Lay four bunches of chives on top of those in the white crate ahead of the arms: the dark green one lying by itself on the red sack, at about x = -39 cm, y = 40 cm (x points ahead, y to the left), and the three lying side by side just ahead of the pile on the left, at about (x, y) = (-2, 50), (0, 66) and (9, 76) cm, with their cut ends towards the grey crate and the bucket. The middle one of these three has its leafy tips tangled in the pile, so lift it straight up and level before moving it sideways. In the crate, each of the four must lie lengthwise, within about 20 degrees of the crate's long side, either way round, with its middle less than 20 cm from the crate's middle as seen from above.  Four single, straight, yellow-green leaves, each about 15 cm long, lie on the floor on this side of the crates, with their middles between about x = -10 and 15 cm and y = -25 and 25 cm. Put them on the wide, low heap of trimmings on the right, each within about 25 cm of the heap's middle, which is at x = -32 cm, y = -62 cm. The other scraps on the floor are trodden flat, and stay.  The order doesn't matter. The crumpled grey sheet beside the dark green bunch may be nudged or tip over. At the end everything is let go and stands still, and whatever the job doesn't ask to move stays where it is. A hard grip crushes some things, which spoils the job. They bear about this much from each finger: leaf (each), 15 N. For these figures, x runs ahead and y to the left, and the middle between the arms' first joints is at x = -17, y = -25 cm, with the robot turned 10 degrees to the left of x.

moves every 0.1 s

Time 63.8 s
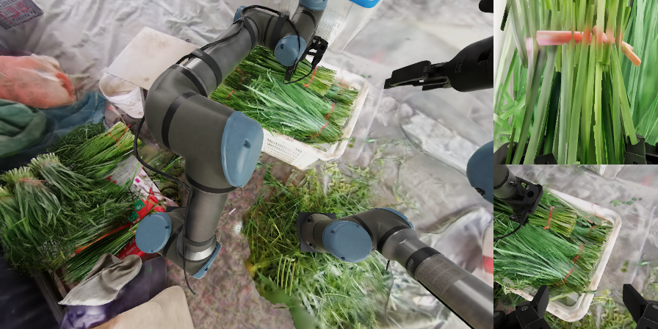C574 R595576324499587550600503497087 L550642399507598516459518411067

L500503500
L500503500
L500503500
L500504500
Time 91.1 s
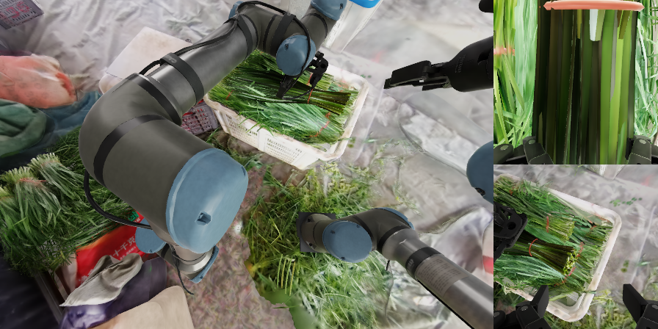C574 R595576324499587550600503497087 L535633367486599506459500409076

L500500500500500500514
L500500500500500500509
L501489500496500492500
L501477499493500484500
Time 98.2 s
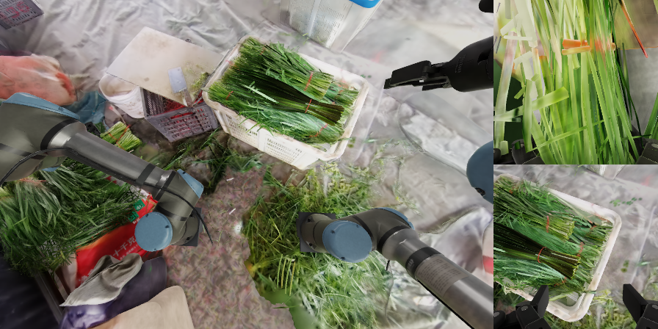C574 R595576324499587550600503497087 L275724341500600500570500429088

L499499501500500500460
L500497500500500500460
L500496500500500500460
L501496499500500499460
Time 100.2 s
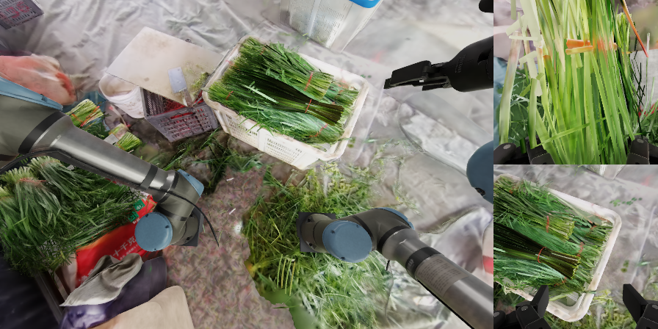C574 R595576324499587550600503497087 L275668341501600500566499425071

L499437500501504501490
L498437500500504501490
L499442500500503500490
L499449500500502500490
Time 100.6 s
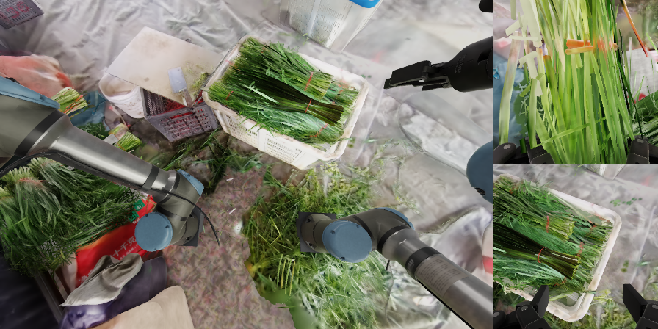C574 R595576324499587550600503497087 L274647341501600500562499422071

L500470500
L499486501
L500498500
L499498500
L500498500
L500498500
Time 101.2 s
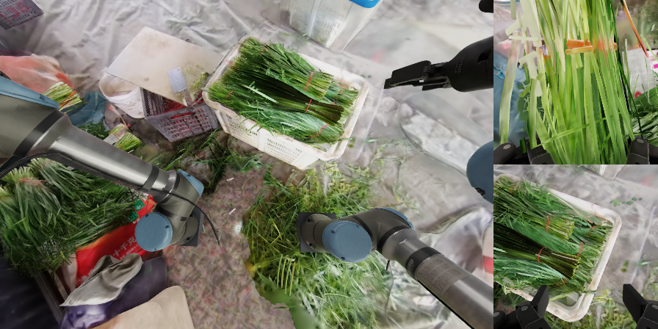C574 R595576324499587550600503497087 L274642341501600500562499421071

hold
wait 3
L502499505500501501490
L509498519500502501490
L522495541500505501490
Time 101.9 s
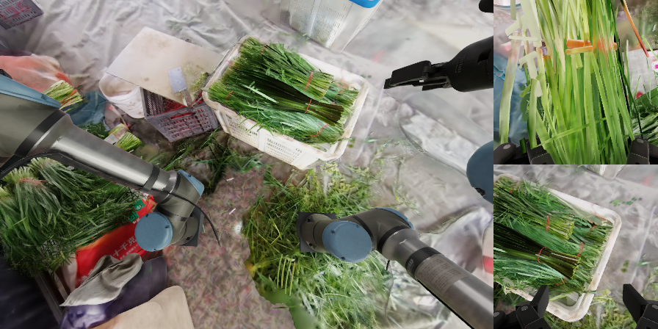C574 R595576324499587550600503497087 L276641345500600500561500420071

L536492565501507502490
L552491584501509502490
L569489599501510503490
L589487610501512503490
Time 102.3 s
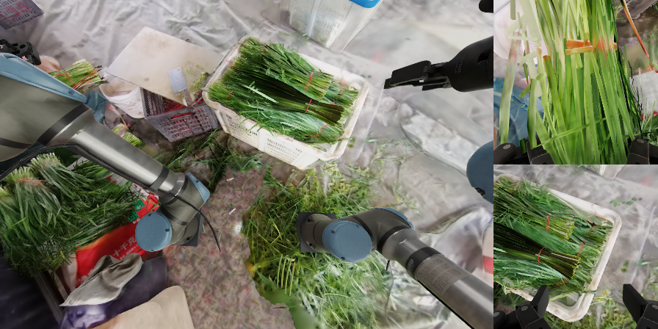C574 R595576324499587550600503497087 L295636376497600502551503414071

L609486616502514503490
L576491575502510502490
L589490575502510502490
L614488581502512502490
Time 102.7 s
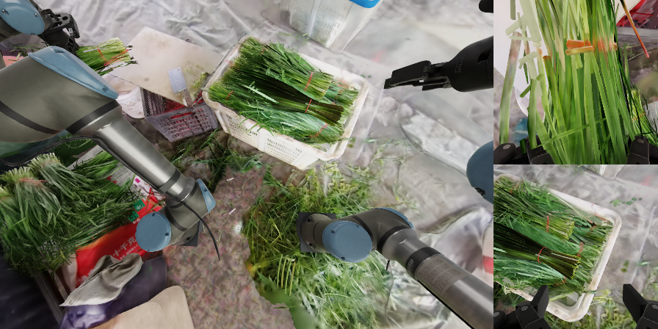C574 R595576324499587550600503497087 L328632408494600505539507408072

L606488574502511501490
L617490565503511501490
L640488562503512501490
L628488557503511502490
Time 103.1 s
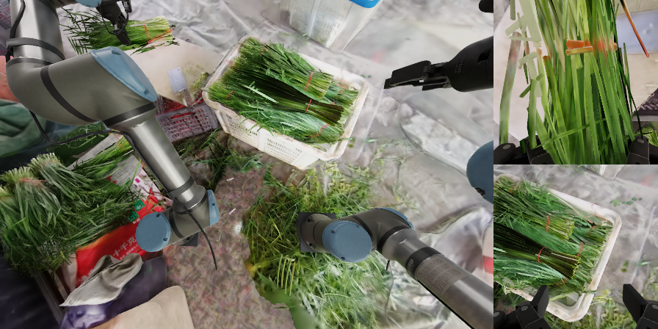C574 R595576324499587550600503497087 L375626435493599511524512404072

L633488543503511501490
L654488534504513501490
L643489531503512500490
L642490516503512500490
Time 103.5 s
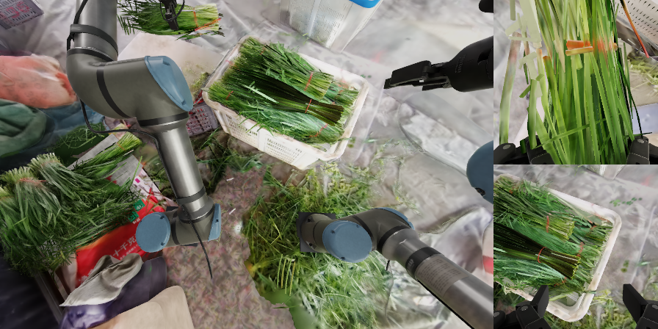C574 R595576324499587550600503497087 L423622447494599516510516402072

L655488504503512500490
L643490502504512499490
L634491489503510499490
L641491477503511499490
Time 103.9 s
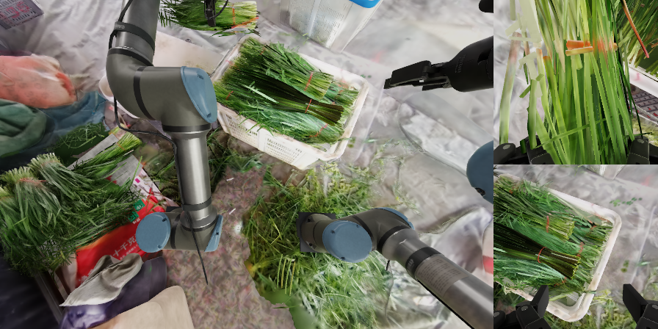C574 R595576324499587550600503497087 L473618447498598521497521402072

L629488478503510499490
L617493469502509499490
L615492461503509499490
L605491465503509499490
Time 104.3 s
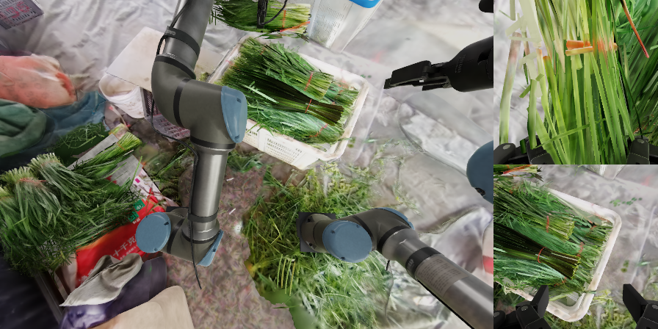C574 R595576324499587550600503497087 L520613436502597525484525404072

L588495463502508499490
L581495462501507498490
L600494449501508498490
L572496459501506499490
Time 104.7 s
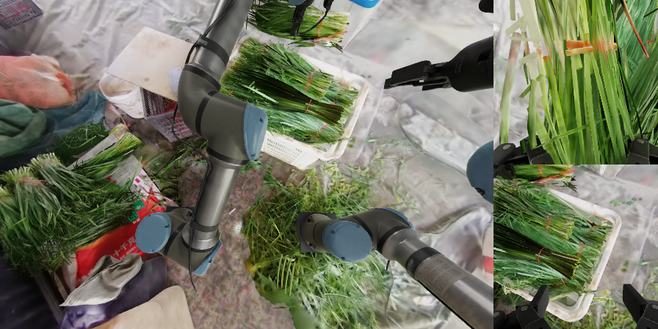C574 R595576324499587550600503497087 L551611422507596526476527407072

L543499474501504500490
L519501488
L505500497
hold
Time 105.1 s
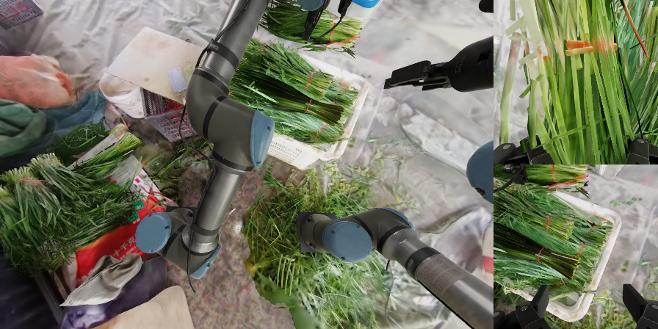C574 R595576324499587550600503497087 L558610418507596527474528408072

hold
hold
L501508501
L503526503
L503549504
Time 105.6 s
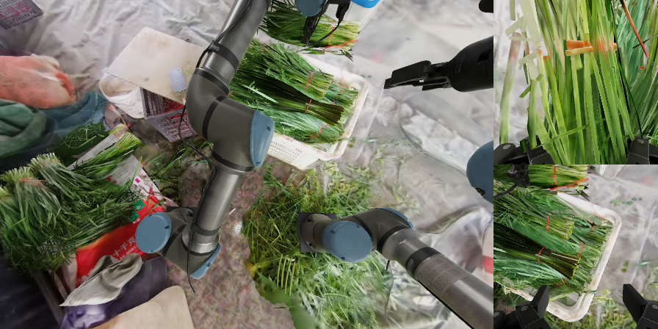C574 R595576324499587550600503497087 L559616419507596526474527407072

L501561501
L499560497
L498542495
L499519497
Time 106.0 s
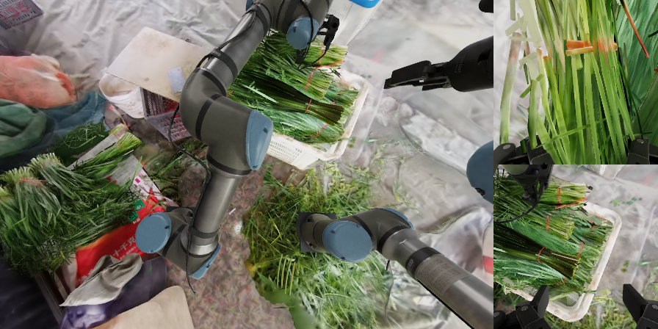C574 R595576324499587550600503497087 L558636418507596526474527407072

L500503499
L501498500
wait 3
L500500500
L500501500
L500502500
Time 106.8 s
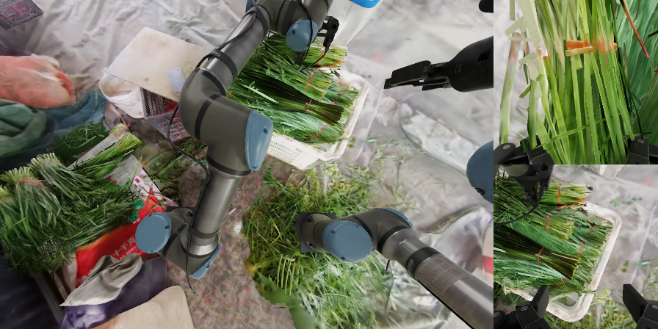C574 R595576324499587550600503497087 L559636418507596527474528408072

L500503500
L500503500
L500504500
L499505500
L499504500
L499504500
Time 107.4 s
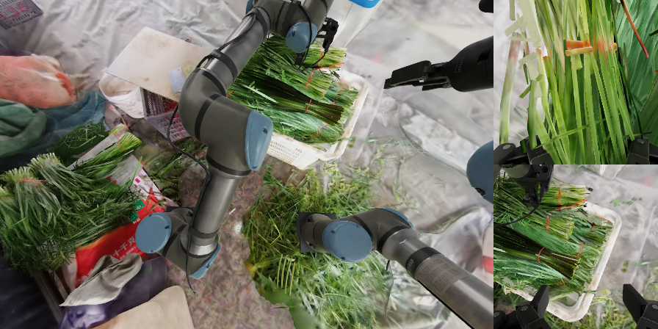C574 R595576324499587550600503497087 L559637418507596527474528408072

L500503500
L500504500
L500503500
L500504500
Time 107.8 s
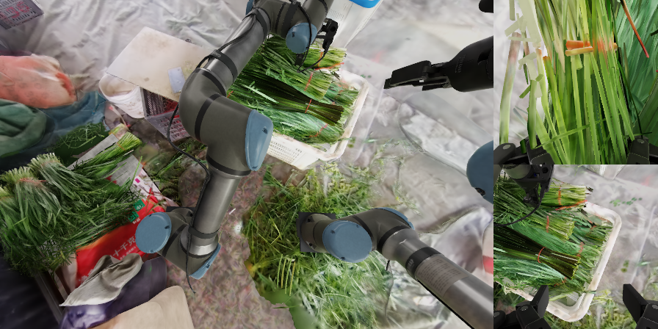C574 R595576324499587550600503497087 L559637418507596527474528408072

L500504500
L500505500
L499505500
L499505500
L499505500
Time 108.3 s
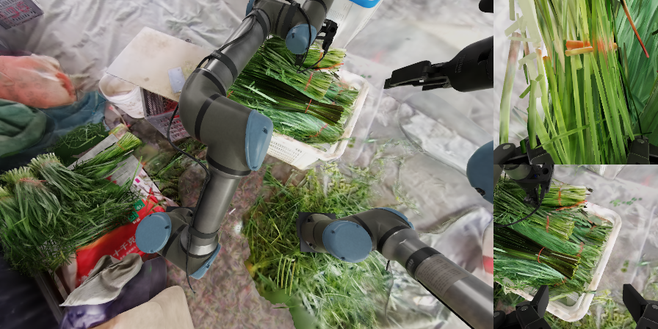C574 R595576324499587550600503497087 L559638418507596527474528408072

L500505500
L500504500
L500505500
L499506500
L500506500
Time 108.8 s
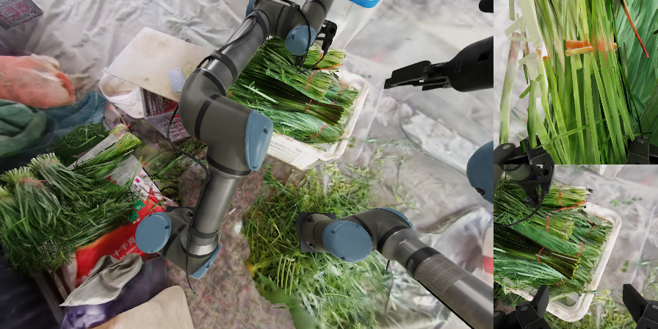C574 R595576324499587550600503497087 L559639418507596527474528408072

L499505500
L500505500
L500506500
L500506500
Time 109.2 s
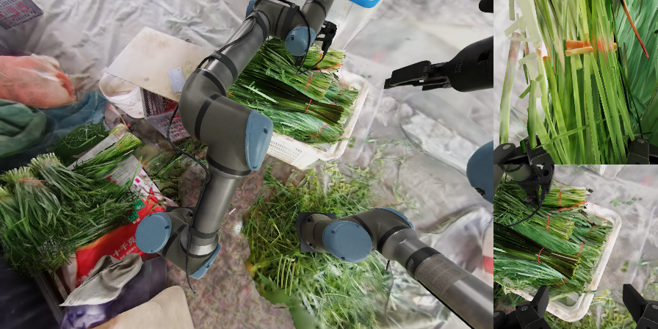C574 R595576324499587550600503497087 L559639418507596527474528408072

L499506500
L500500500
hold
hold
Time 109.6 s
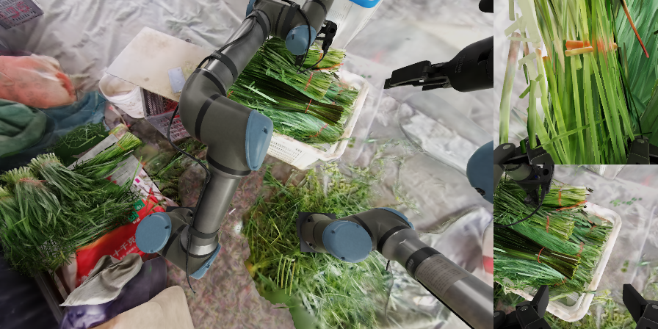C574 R595576324499587550600503497087 L559639418507596527474528408072

L500503500
L500503500500500500516
L500502500500500500516
L500501500500500500516
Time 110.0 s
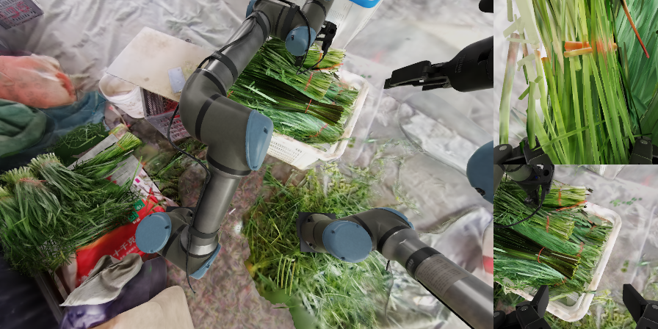C574 R595576324499587550600503497087 L559639418507596527474528408081

L500500499500500500512
L499491497
L498483495
L497468491
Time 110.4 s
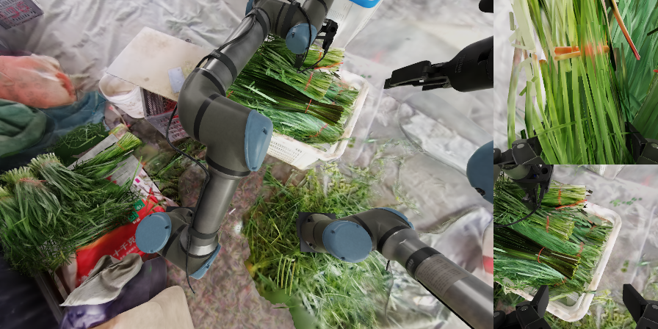C574 R595576324499587550600503497087 L558636417507596527474528408087

L497459489
L497458489
L497463490
L498478495
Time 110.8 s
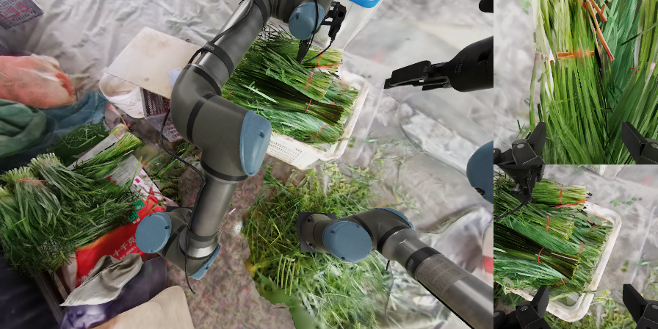C574 R595576324499587550600503497087 L557623413507596527474528408087

L499489497
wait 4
L494499504500499499500
L477499513500497500500
L450499526499495501500
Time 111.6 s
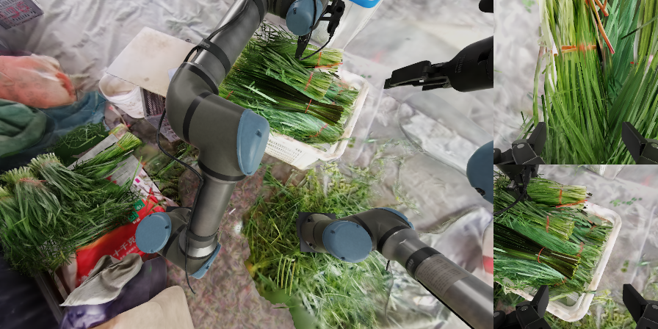C574 R595576324499587550600503497087 L553622415507596527476528407087

L419499538499492502500
L392500544498490502500
L366500546497488502500
L345499543496486502500
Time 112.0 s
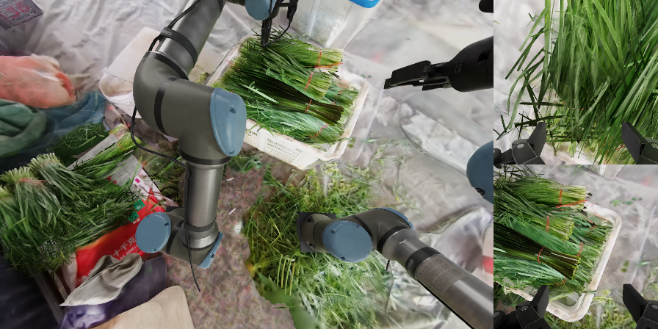C574 R595576324499587550600503497087 L512621430501597525487525404087

L393499526497490501500
L384500518497489501500
L358501511496488501500
L371501509497489501500
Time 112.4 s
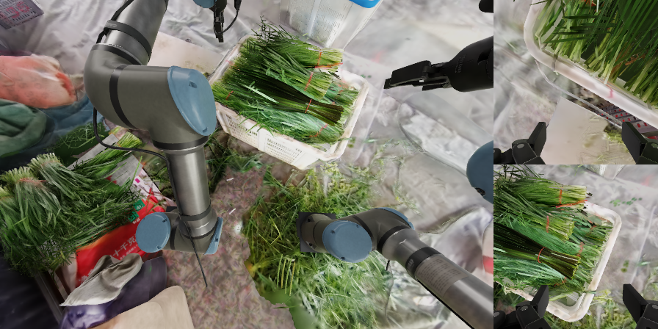C574 R595576324499587550600503497087 L464621436496598520502520402087

L368500497497488500500
L350501483496486500500
L365501484496487500500
L368502470496487500500
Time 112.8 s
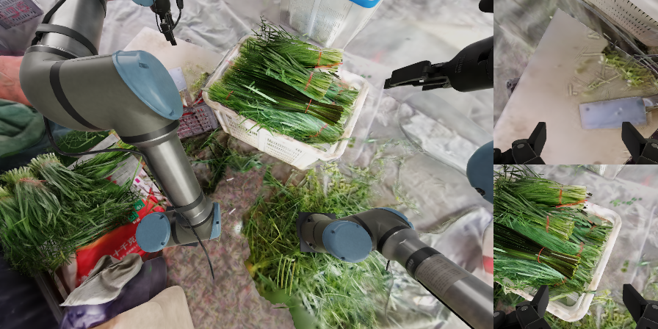C574 R595576324499587550600503497087 L417622431493599515516516403087

L356503453496485499500
L370502456496487499500
L380501446497488499500
L375503428496486498500
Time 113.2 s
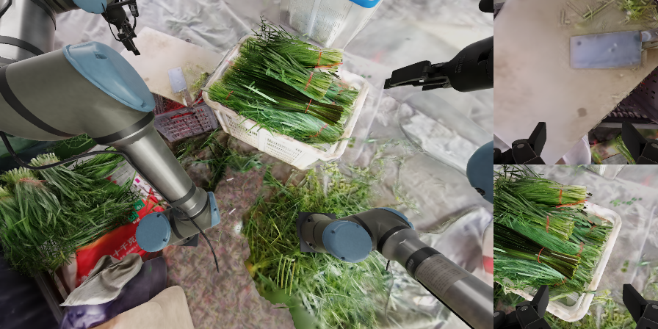C574 R595576324499587550600503497087 L372623413492599510532512406087

L388503434497487498500
L402503428497487498500
L404504415497487498500
L413503423498488498500
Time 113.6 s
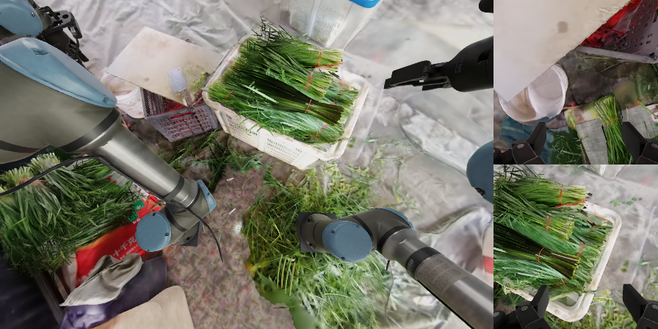C574 R595576324499587550600503497087 L332624383494600504549507413087

L428503423498489498500
L432504416498488497500
L416506385498484496500
L436505395499486496500
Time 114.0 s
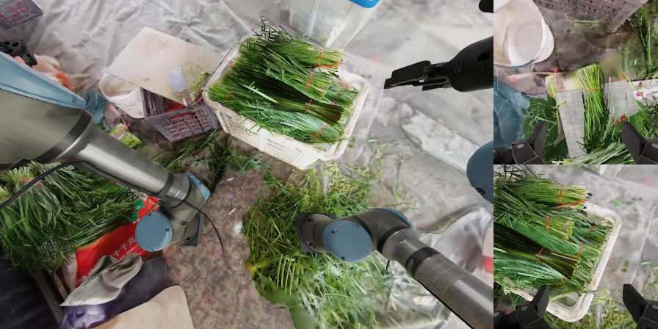C574 R595576324499587550600503497087 L307625350497600501562503422087

L452505409499488497500
L465504425499491498500
L477504444499493498500
L487502465500496499500
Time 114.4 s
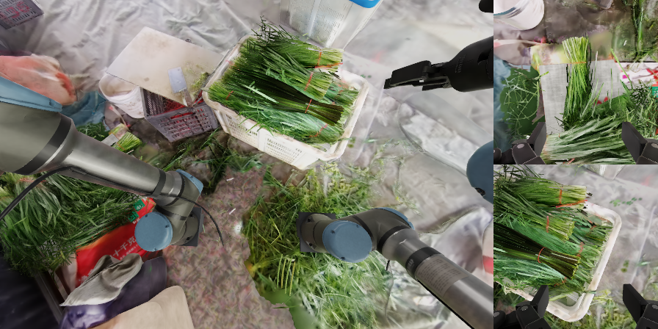C574 R595576324499587550600503497087 L295627324500600500571500429087

L495501485
L499500496
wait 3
L497509501
L492531503
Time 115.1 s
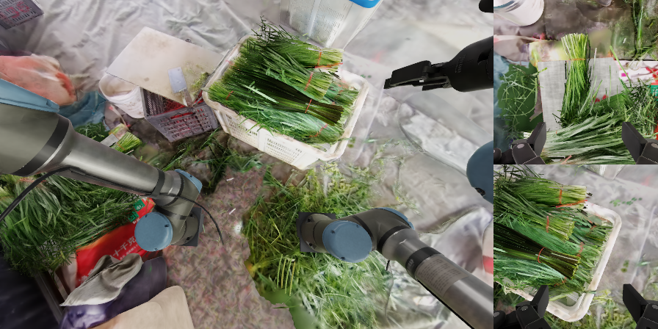C574 R595576324499587550600503497087 L294628322499600501571501430087

L487563505
L487593505
L491611504
L498618501
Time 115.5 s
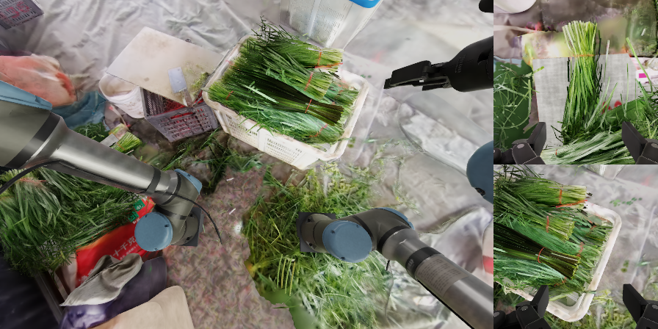C574 R595576324499587550600503497087 L290660324499600501571501430087

L506615497
L513602494
L515580493
L512551495
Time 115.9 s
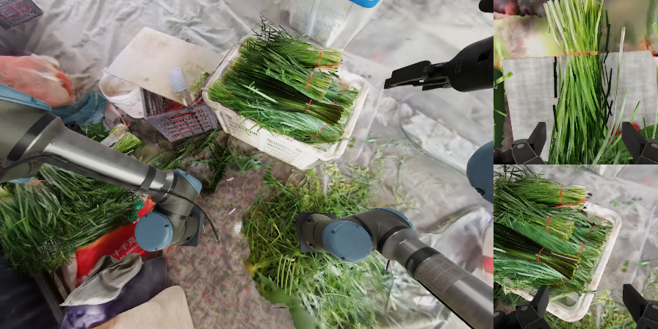C574 R595576324499587550600503497087 L294694322499600501571501430087

L506524497
L502507499
L501502500
hold
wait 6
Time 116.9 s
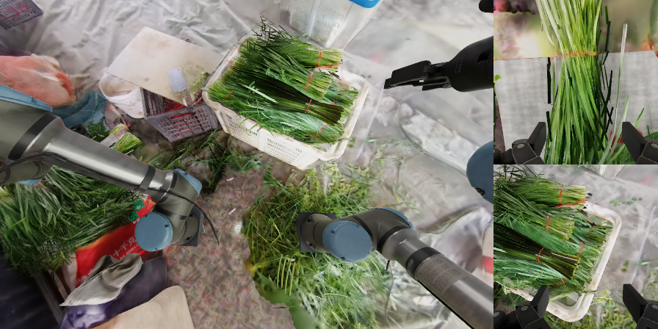C574 R595576324499587550600503497087 L295698322500600500571501430087

L498516500
L495552501
L496585501
L497580500
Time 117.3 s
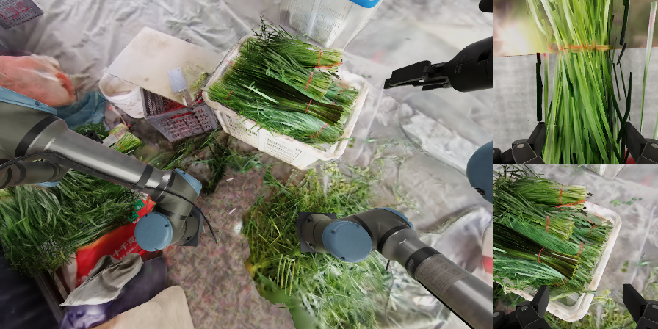C574 R595576324499587550600503497087 L294717322500600500571500430087

L500544499
L499511499
L499499500
hold
L498499500
L498499500
L498499500
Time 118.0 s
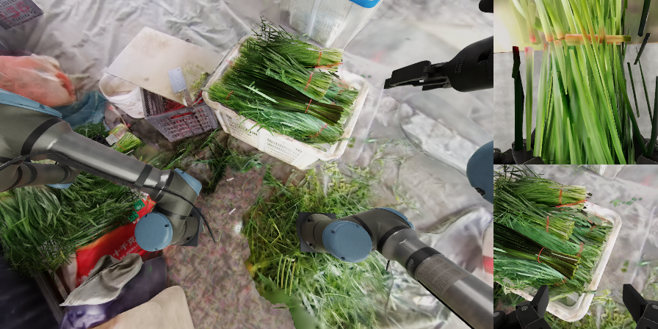C574 R595576324499587550600503497087 L294725322500600500571500430087

hold
hold
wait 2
L500498500500501500460
L500497500500501500460
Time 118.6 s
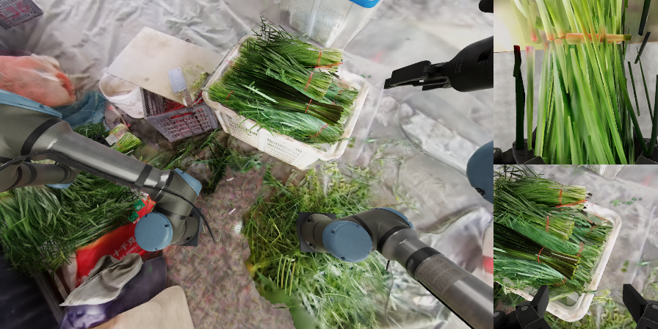C574 R595576324499587550600503497087 L294724322500600500571500429080

L500495500500500500460
L500495500500500500460
L500495500500500500460
L501495500500500500460
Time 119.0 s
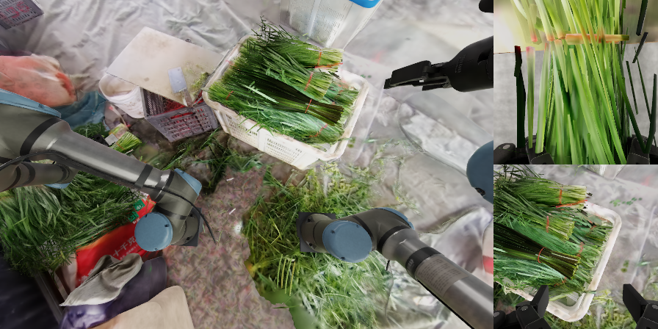C574 R595576324499587550600503497087 L293723322500600500571500429072

L501496500500500500460
L501496500
L500485500
L500472500
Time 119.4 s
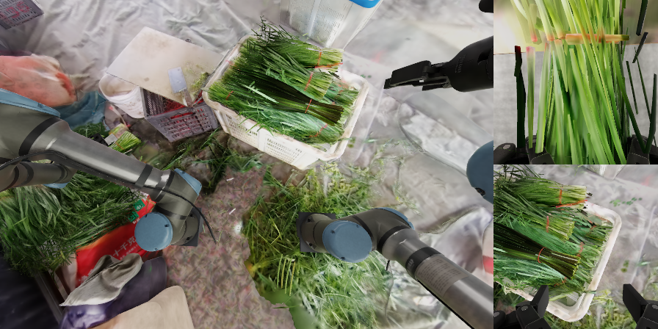C574 R595576324499587550600503497087 L294719322500600500571500429071

L499454500
L500447500
L500440500
L501440500
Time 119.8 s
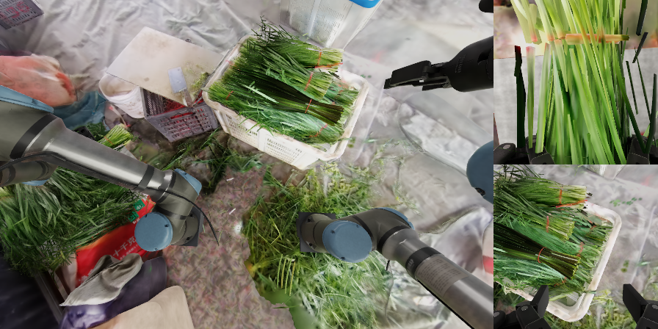C574 R595576324499587550600503497087 L294701322500600500571500429071

L501440501
L500440501
L509442504500501500490
L518444507500503500490
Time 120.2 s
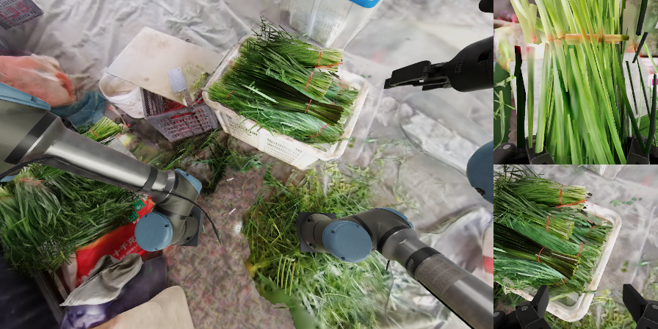C574 R595576324499587550600503497087 L295679322500600500570500429071

L528448511500504500490
L532451512500504500490
L534452513500504500490
L534452513500504500490
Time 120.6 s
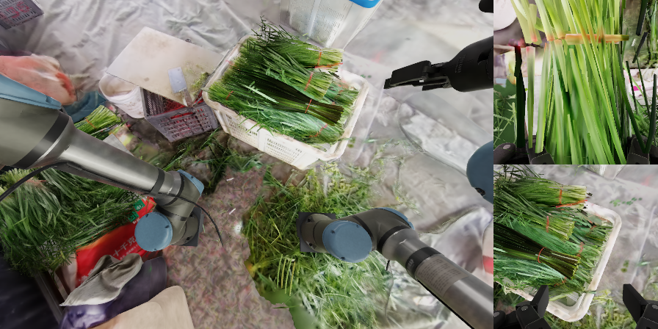C574 R595576324499587550600503497087 L306661327500600500566500425071

L532452515500504500490
L531452517500504500490
L525455517500504501490
L522460516500504501490
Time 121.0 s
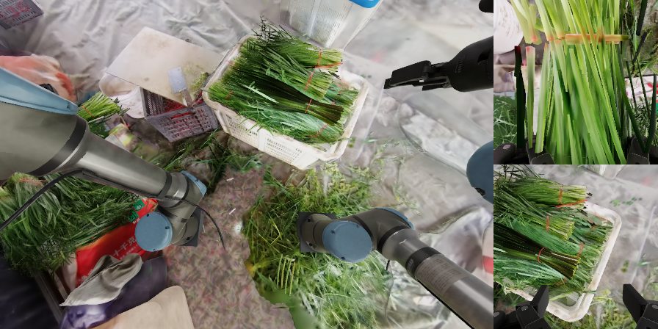C574 R595576324499587550600503497087 L317645332500600500563500422071

L512477510
L505490505
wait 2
L502499504
L509498516500502500490
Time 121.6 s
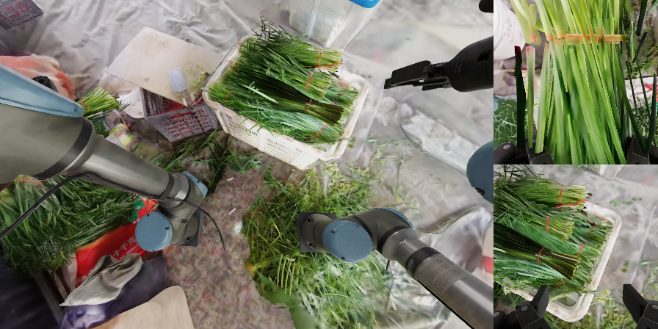C574 R595576324499587550600503497087 L319641335500600500561500421071

L520495533501505501490
L533493550501508502490
L547490564501510502490
L561487576502513502490
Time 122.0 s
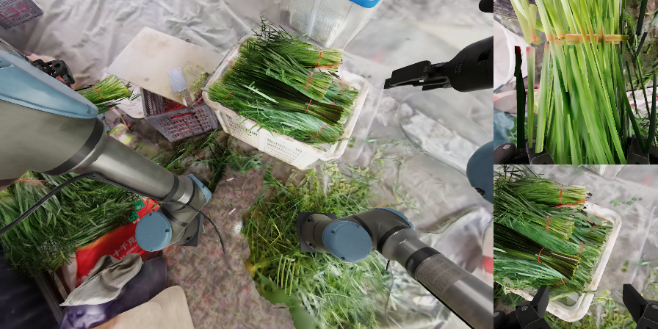C574 R595576324499587550600503497087 L331638354498600501553503415071

L578486584502515502490
L595484588503517503490
L613483589503518503490
L630481585504519502490
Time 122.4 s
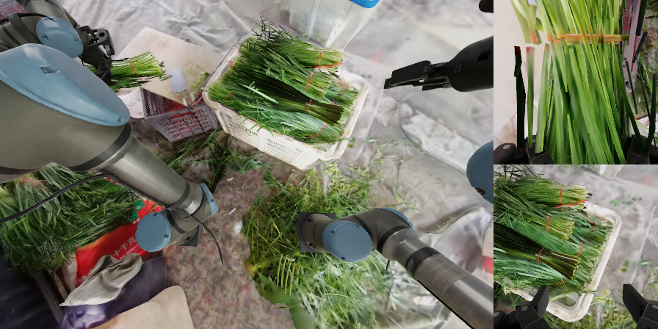C574 R595576324499587550600503497087 L366631386495600506534508406071

L588488553503512501490
L597488546503512501490
L618486544504515501490
L609487539503514501490
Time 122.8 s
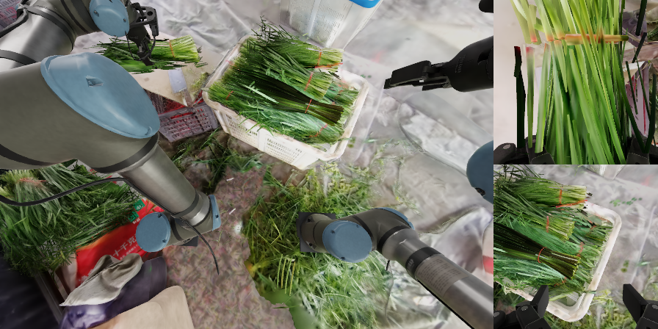C574 R595576324499587550600503497087 L406626405495599512516513402071

L612488528503513500490
L628486521503514500490
L617487519503513500490
L616488507503513500490
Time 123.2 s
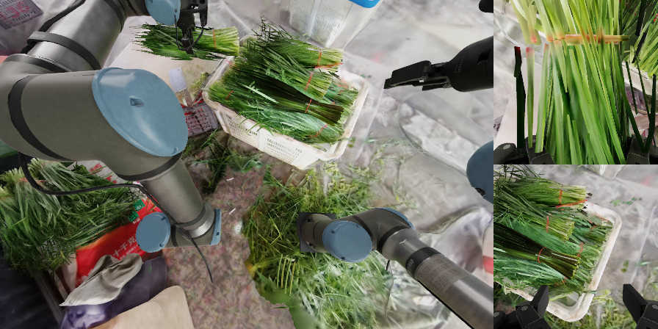C574 R595576324499587550600503497087 L445621413497599516501516401071

L626487497503514499490
L616488496503513499490
L607489486503512499490
L613489477503512499490
